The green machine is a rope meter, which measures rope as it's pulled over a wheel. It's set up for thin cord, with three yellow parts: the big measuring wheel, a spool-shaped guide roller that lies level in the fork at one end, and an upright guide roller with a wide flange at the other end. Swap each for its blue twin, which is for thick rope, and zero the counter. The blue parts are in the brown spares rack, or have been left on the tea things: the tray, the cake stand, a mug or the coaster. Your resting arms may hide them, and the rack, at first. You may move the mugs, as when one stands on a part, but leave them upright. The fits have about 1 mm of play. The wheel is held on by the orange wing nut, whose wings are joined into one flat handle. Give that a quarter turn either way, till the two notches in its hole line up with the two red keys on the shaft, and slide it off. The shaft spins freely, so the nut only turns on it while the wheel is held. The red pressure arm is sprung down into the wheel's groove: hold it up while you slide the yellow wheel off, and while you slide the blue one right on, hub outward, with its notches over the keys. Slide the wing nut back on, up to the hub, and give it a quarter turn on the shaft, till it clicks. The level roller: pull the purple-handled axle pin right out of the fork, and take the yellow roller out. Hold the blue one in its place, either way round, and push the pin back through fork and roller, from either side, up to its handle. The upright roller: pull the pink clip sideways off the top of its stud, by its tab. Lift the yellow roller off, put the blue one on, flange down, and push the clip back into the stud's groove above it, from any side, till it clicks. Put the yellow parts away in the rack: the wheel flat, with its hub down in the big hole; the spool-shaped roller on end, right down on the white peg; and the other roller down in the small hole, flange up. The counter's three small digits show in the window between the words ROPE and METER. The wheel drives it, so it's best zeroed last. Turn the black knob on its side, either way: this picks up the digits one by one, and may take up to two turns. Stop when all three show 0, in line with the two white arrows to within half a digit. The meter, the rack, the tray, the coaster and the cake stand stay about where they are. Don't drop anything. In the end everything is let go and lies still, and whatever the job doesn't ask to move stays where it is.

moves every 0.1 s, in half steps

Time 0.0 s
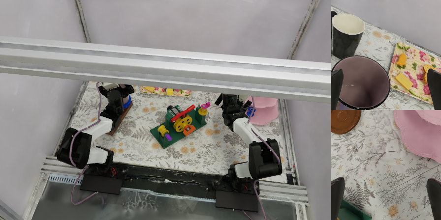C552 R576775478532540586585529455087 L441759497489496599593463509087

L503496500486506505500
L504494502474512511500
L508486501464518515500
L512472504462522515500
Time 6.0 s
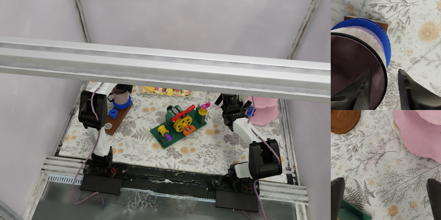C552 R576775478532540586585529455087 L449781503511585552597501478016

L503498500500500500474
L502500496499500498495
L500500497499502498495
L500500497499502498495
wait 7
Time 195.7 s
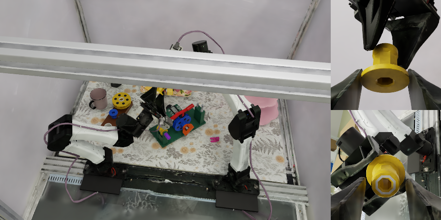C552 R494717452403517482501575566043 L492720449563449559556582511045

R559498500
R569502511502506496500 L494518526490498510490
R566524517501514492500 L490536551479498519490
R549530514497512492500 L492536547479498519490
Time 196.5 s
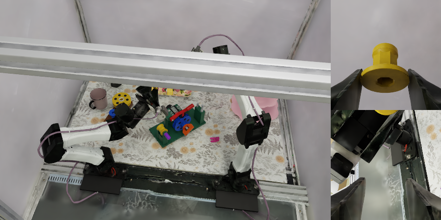C552 R513723454403525501519573566043 L486725462564469570544590500045

R574558536524548478500 L494598551452508543490
R572560543521548478500 L495604545451510545490
R572566547517550476506 L488608542449508546490
R575566548517550476506 L484606536448508544490
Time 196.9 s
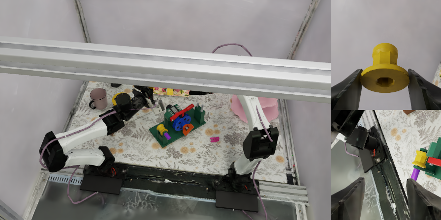C552 R524731456409533525541563566046 L481734471566495575527595483045

R577564546517552476505 L481604528447508542490
R578562545516552477500 L477604526447508542490
R581560546516552477500 L472604520447508540490
R582558547516552477500 L468608517446508541490
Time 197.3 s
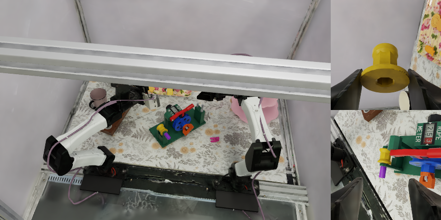C552 R535740458421539548561554558049 L475743477564522574511592463045

R585560548516554477500 L464606511447506540490
R587560547516554477500 L460600506448506541490
R588558546516554477500 L453594499450508540490
R589554547517554476500 L448590495452508539490
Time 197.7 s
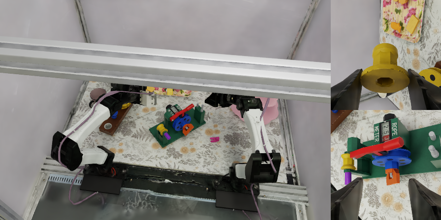C552 R546750461439542567578543545049 L467755481556549567496582443045

R592552548517556476505 L444590490452508539490
R594552547517556476505 L442592484452508539490
R595550545517556476505 L441592478452508539490
R597548544518558477500 L434588476452506539490
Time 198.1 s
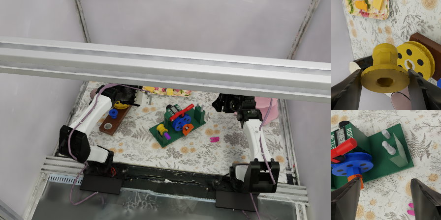C552 R557759464460543581591532528054 L457765482544571555483567427045

R599546543518558477500 L429586469450506537490
R600544542518558477500 L427584466450506537490
R602538541518558477500 L424582461450506537490
R601536539520558476500 L423580456450506537490
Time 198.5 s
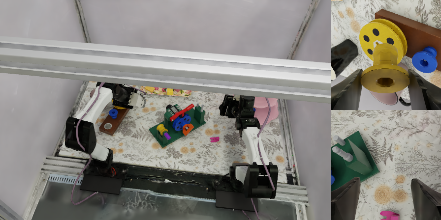C552 R568769467484541590597521508054 L447774480530587539474547415045

R580520534517546483500 L441560461462504529490
R578518531517544483500 L437558459462504529490
R581514531519546482500 L430556456462504529490
R570514527516540484500 L436550462465502527490
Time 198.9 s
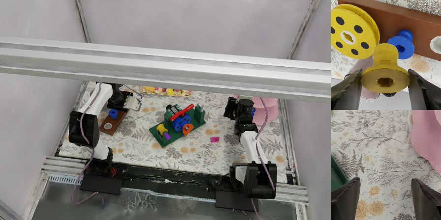C552 R576773469501536593599515494054 L439780478521594527470533410045

R573524524513542484500 L430554456464502528490
R573522524516542484500 L430554449462502529490
R568520523516538484500 L432550448462502526490
R577526522516544481500 L431564451465502527490
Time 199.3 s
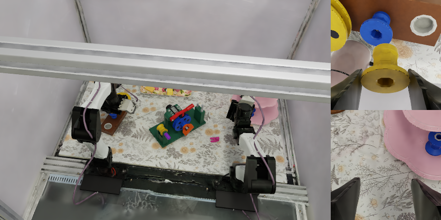C552 R585781471519532593597509477054 L429786475508598516469517407045

R587522522519550479500 L435576453467504526490
R574512519516542481500 L451568454471504521490
R572514515516540481500 L467568457475504513490
R566504514519536482500 L484560463480504507490
